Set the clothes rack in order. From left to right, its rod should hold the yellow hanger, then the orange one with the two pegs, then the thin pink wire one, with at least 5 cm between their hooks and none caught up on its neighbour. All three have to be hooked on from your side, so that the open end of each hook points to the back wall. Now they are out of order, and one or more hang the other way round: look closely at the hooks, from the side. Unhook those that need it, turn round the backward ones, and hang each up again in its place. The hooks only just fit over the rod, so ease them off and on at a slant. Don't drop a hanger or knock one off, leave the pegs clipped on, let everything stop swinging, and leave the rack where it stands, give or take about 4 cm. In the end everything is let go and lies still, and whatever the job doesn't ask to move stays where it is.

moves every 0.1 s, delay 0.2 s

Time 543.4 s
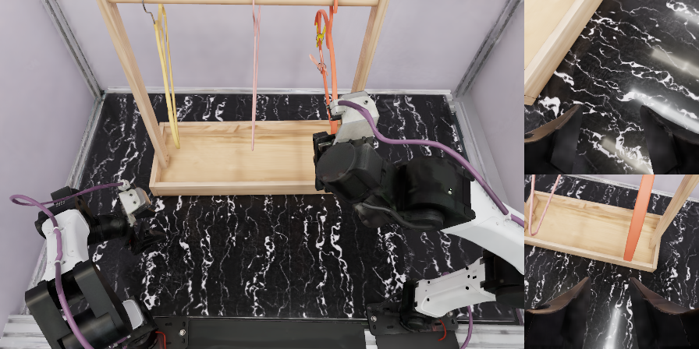C558 R531642350476538589597500526040 L442711347576546547552502415064

R508495506501503502500
R507495505
R505495503
R504495502
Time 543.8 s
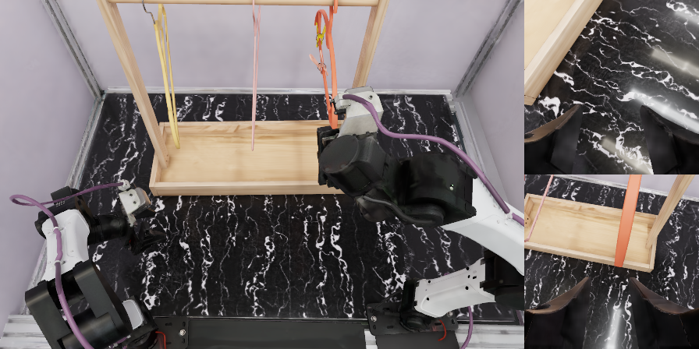C558 R532641352479539590597500523040 L442711347576546547552502415064

R504496501
R504496502
R503496502
R502498502
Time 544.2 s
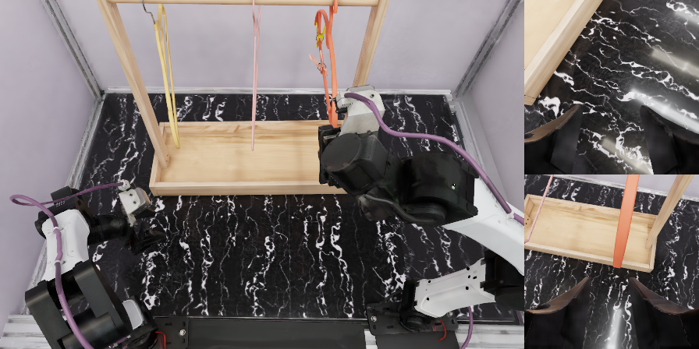C558 R533641352478538590597501523040 L442711347576546547552502415064

hold
hold
hold
hold
